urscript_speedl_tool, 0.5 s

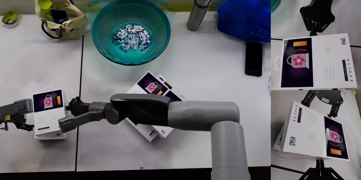R -261 907 233, -79 57 21, -16 -53 83, 0. L -396 900 198, 38 90 19, 20 12 -97, 70. Camera 1021, 0 95 32, 100 0 0

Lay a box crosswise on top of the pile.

speedl(in_tool([-0.028, 0.053, -0.156, 0.05, -0.01, -0.05]), a=5) # right
rq_move(255) # right
speedl(in_tool([0.161, -0.004, -0.030, 0.03, -0.01, -0.06]), a=5) # left
rq_move(0) # left
